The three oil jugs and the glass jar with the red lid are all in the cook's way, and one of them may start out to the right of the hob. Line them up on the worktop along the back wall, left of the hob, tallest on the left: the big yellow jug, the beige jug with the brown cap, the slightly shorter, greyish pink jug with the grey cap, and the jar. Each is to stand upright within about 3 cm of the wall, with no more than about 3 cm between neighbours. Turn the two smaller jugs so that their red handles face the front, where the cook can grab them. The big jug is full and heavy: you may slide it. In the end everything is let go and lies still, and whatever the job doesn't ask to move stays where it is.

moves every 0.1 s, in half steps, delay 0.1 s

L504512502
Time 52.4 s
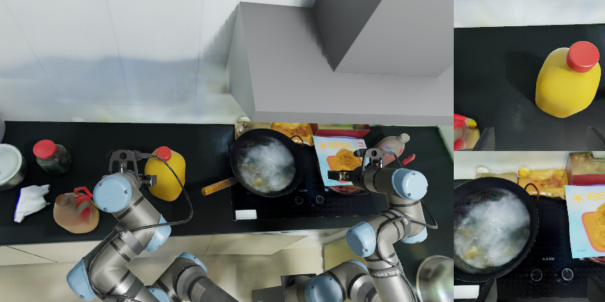C560 R633715357494587549600502508088 L457717342496587550600501507088

L513542509496496500500
L528584519494490499500
L546622524492486499500
L562648522494484501500
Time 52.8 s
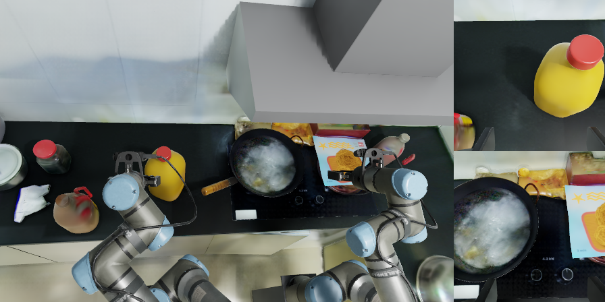C560 R633715357494587549600502508088 L460726344494588548599501511088

L575658513496482502500
L582652502500482504500
L579634491502482502500
L566606484504486502500
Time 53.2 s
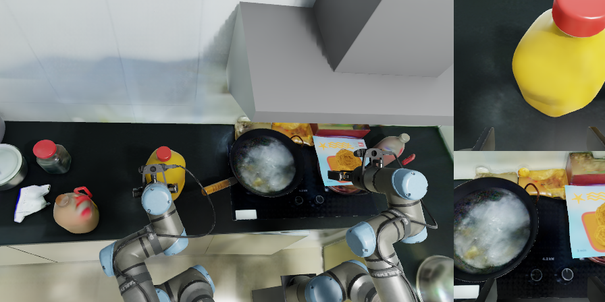C560 R633715357494587549600502508088 L473753346488588545598503521088

L543568486504490500500
L519530492
L506506499
hold
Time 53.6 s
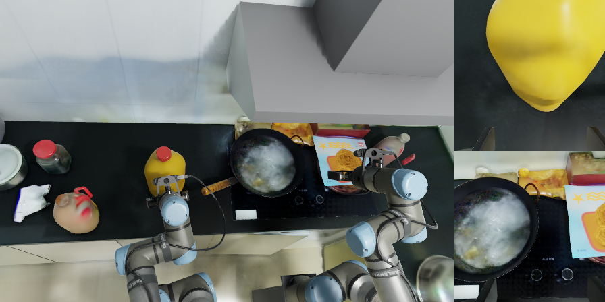C560 R633715357494587549600502508088 L480764344485587546596503527088

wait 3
L500506504
L500522518502496502500
L501542534504490502500
L506562545508486503500
L512570547510484501500
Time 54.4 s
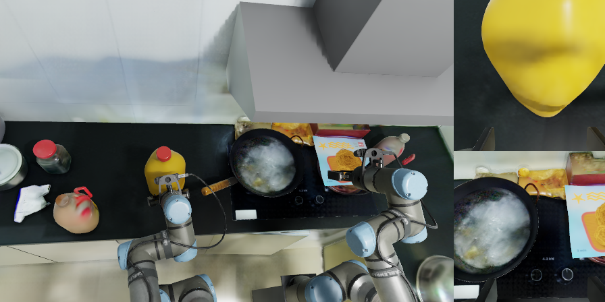C560 R633715357494587549600502508088 L480769348482586547595503530088

L518574542512484501500
L521570534510484499500
L518558522510486499500
L513538511506492499500
